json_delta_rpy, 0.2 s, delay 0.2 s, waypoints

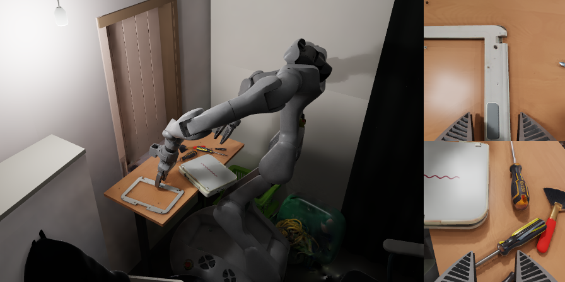R 399 -217 93, 35 40 -84, 84 -53 9, 45. L 565 158 30, 31 -2 -95, -7 -100 0, 51. Camera -235 1462 1308, 31 -77 -56, -93 -37 0

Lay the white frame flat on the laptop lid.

{"right": {"position": {"x": 0.0, "y": 0.1, "z": 0.0}, "rotation": {"roll": 0.4, "pitch": 0.4, "yaw": 0.0}, "grip": 0.38}, "left": {"position": {"x": 0.3, "y": -0.4, "z": -6.3}, "rotation": {"roll": -0.5, "pitch": -0.1, "yaw": 0.3}, "grip": 0.43}}
